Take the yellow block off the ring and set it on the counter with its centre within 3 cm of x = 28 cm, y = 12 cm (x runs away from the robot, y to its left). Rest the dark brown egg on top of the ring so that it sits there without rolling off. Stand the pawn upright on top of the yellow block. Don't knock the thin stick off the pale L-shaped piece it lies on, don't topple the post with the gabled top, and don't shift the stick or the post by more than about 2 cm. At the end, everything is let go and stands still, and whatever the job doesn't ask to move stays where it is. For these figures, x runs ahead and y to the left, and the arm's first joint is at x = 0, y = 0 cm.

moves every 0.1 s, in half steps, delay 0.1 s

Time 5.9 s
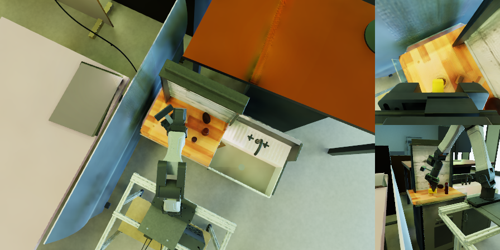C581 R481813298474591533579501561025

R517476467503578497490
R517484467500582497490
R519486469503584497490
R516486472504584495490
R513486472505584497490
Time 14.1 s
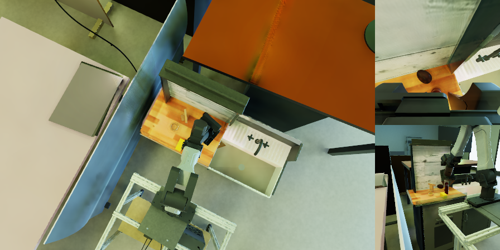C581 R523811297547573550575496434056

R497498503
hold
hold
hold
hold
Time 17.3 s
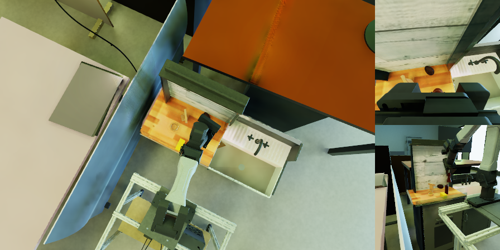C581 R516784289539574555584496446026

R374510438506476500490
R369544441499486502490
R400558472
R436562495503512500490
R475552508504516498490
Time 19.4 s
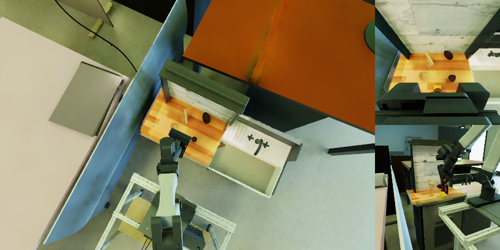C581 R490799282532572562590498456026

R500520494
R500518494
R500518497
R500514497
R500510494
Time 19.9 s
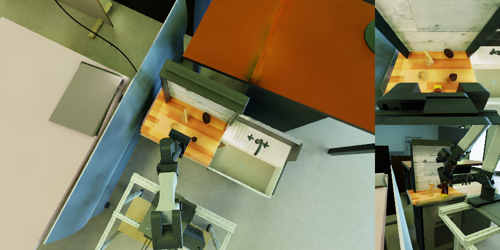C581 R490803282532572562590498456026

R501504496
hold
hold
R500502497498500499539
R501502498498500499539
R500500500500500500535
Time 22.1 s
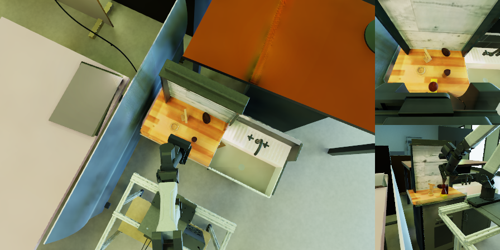C581 R494792277531568566592496461055

R597492599517430477500
R589520597508420475500
R581522603512418476500
R578514612517420477500
R557516606518432482500
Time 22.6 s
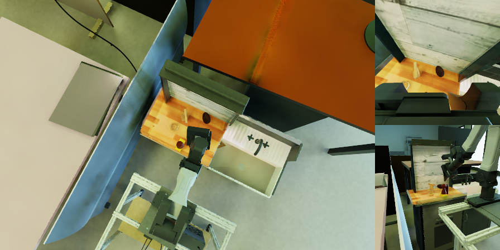C581 R515798293517562577599488488055

R539518599517446486500
R514514575513464490500
R506508558511476493500
R505492541510486495500
R508482533510490495500
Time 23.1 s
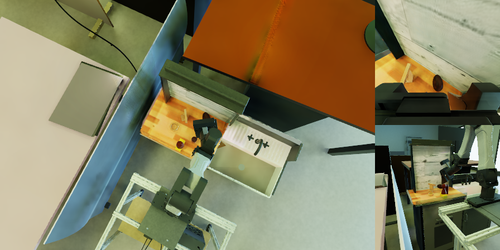C581 R521807305501559581598483512055

R511476528511494496500
R511474528511494496500
R509476523508494497500
R507480522507494498500
R506482518505496497500
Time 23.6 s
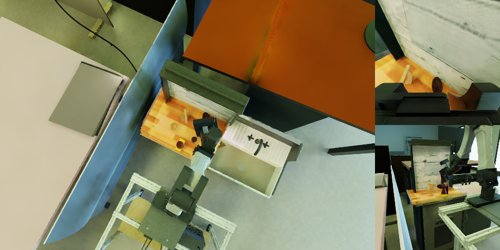C581 R522805308500556583597481513055

R502492510
hold
hold
hold
hold
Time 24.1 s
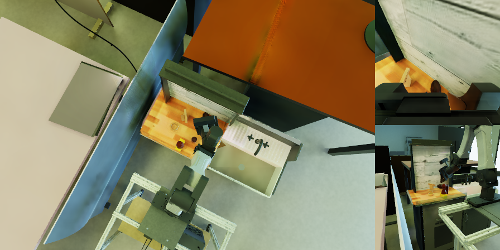C581 R522804309499555584597480514055

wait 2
R501522508
R500544518
R499556523
R495554525
R496538526
R500528524
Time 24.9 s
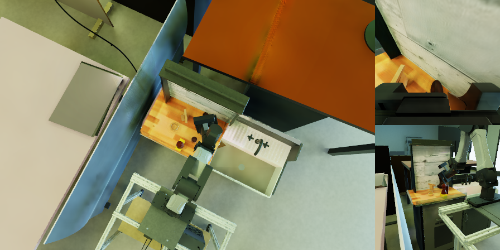C581 R522814312498555583597481516055

R503522515
R502520510
R502512507
R500504506
R502498507
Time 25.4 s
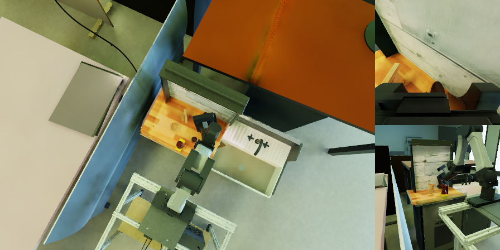C581 R522818315497555583597481516055

R502498504
R502498504
hold
hold
hold
hold
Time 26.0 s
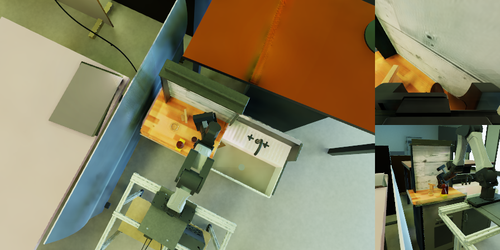C581 R522818315499555584597480514055

hold
hold
hold
R498502499500498500460
R498502499500498500460
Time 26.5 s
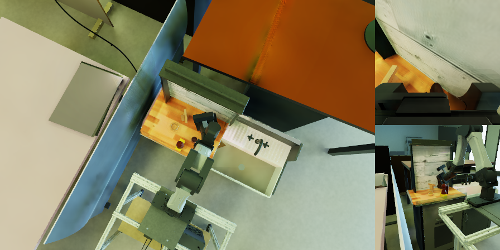C581 R522818315500555584597480513048

R498502499500498500460
R498500499500498500464
R498500499502498501464
R498502499502498501464
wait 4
R502472491499502502490
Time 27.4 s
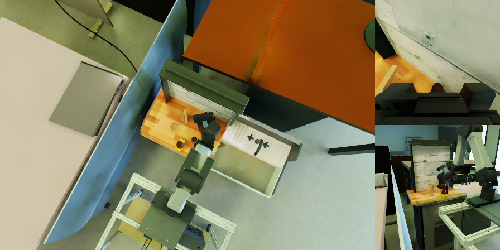C581 R522818315499555584597480514036

R503442484499506502490
R478406476502528504490
R459372478509550502490
R429380476506568505490
R417404471505580510490
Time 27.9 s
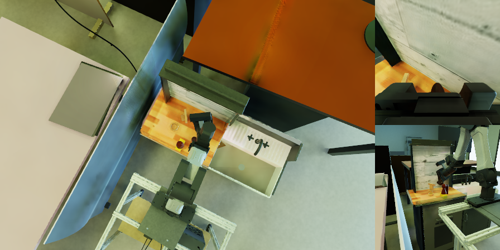C581 R516805313507555583598482504036

R422434462501590511490
R431446457502598510490
R436446461506602508490
R436428477517604504490
R443448499530604502490
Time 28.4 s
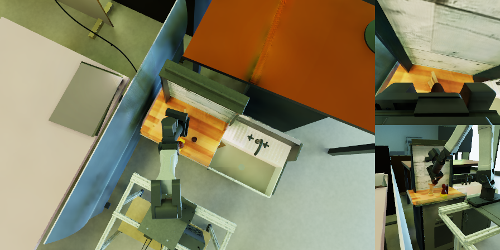C581 R489799304541567562590482461036

R448486508536604501490
R479544506530590502490
R502572504528576501490
R514552512528552501490
R513528516525532498490
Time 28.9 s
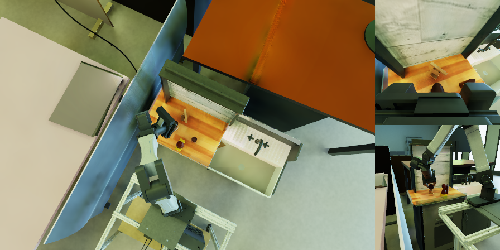C581 R482808303566563542564484425036

R509500518523518498490
R507486514515510497490
R506484508508506497490
R506484505505504497490
R506486505505504497490
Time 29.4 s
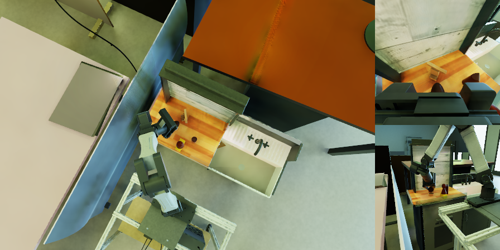C581 R483811304569560540556490418036

R506486505505504497490
R505486504505502497490
R502488504
R502490504
R499492504
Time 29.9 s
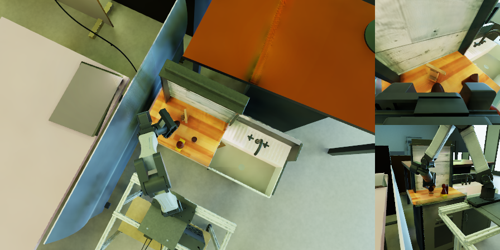C581 R483810304571558540555491417036

R497492503
R497492503
R497492503
R497492503
R497494503
R497494503
R499496502
hold
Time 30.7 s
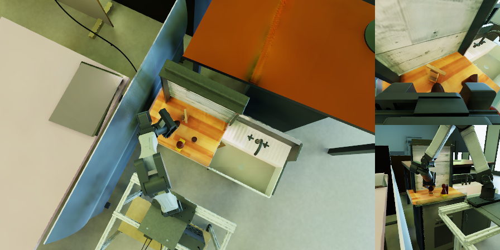C581 R483809304571558541555491417036

hold
hold
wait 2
R498510499
R497518500
R497524497
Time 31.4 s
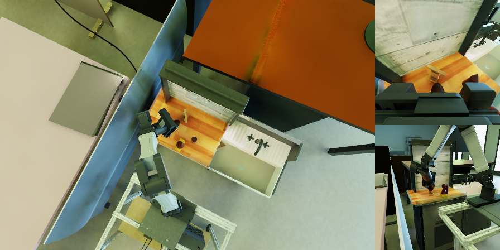C581 R483809305570557542555494417036

R498526493
R501532490493500499490
R502540488491500498490
R503542487491500498490
R504546483490500497490
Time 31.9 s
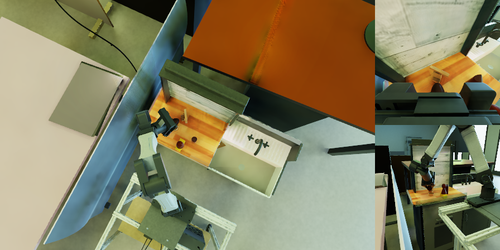C581 R482809307570557544555496417036

R506546481488500498490
R507544480487500497490
R507542477487500497490
R505540478487502497490
R507538480487502497490
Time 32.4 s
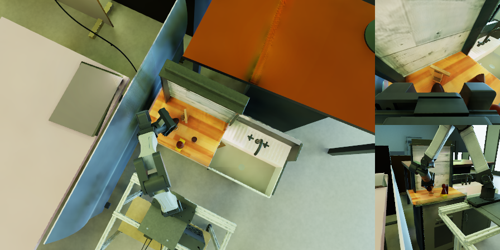C581 R482810307570557544555497417036

R507538480487500497490
R506534481490500497490
R506526484491500498490
R503518487494500498490
R503512490
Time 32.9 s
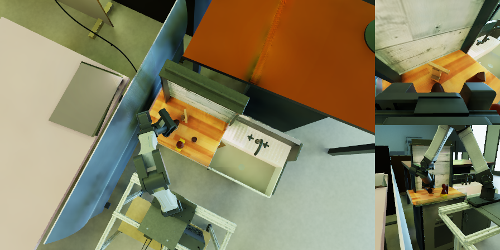C581 R483814306570558542555493417036

R502508491
R501504493
R502504494
R501504496
R501502496
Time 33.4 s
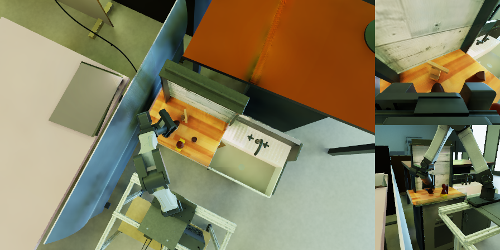C581 R483815305571558541555492417036

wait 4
R500502500499500502538
R500502500499500502538
R500500500499500502536
R500500500500500503515
hold
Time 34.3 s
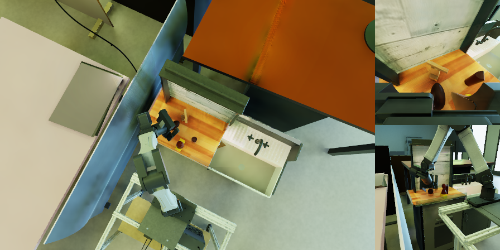C581 R483815305571557541555491417075

hold
hold
R499498504
R499498504
R499498504
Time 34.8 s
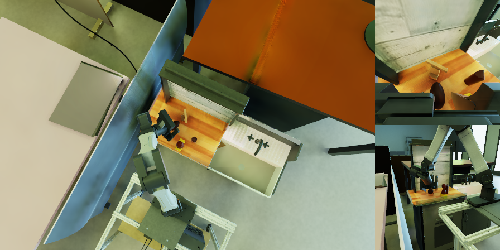C581 R483815304570558541555491417074

R499496504
R499496504
R499496504
R499496504
R499496504
R500496503
R500496503
R499496502
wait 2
R488476495
R476456488
R471420491
R462388507513500503500
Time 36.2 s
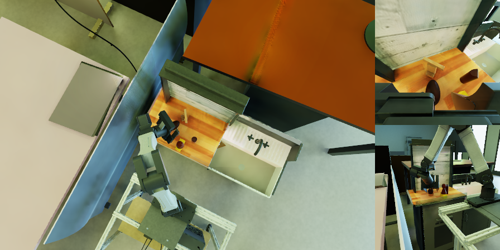C581 R482813299571560536555484418074

R474380525519502503500
R487386531519502503500
R499412526514502502500
R503432518510502498500
R504454514507502498500
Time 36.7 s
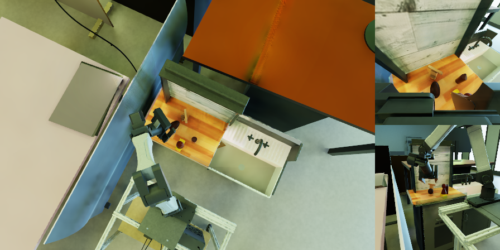C581 R479796301570560540556490418074

R502468513507502498500
R502472513507500498500
R501472511507500498500
R501472511507500498500
R501474511507500498500
R502476510507500498500
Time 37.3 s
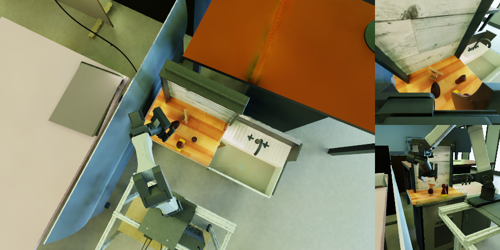C581 R479794302570560540556490417074

R502484507
R503494503
hold
hold
hold
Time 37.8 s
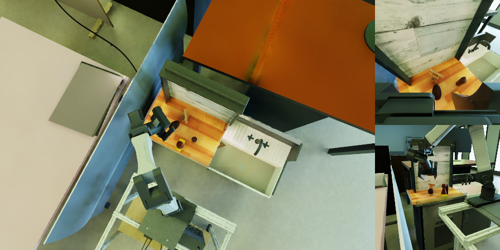C581 R479791303570558542556492417074

hold
hold
hold
hold
hold
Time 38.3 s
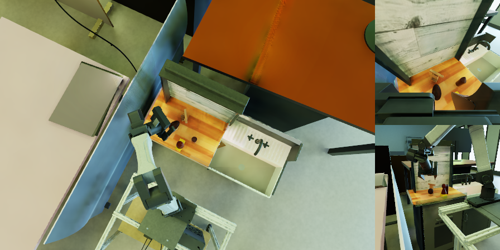C581 R479791303570558542556492417074

hold
hold
hold
hold
hold
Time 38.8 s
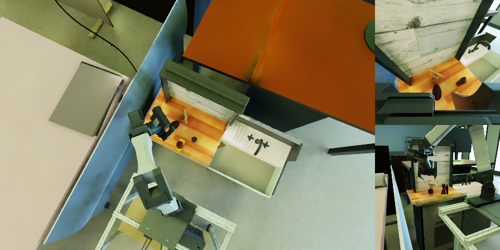C581 R479791303570558542556492417074

done
